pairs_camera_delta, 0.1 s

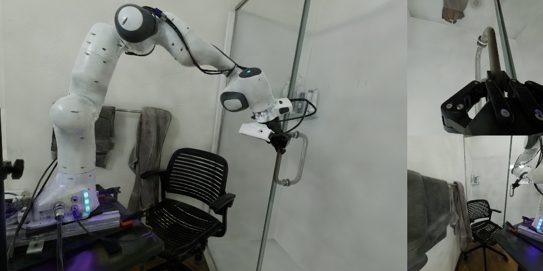R 305 57 795, 47 75 46, -51 -20 84, 20. Camera 545, 11 -98 -15

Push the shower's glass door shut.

position x=+11 y=+0 z=+3 rotation rx=-0.8 ry=-2.5 rz=-0.3 grip=-20
